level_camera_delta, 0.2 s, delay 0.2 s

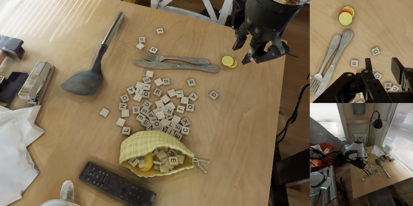R 181 368 306, 1 99 10, 40 9 -91, 34. Camera 539, -1 89 45, 100 1 0

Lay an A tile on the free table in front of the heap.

R456552495496483500501
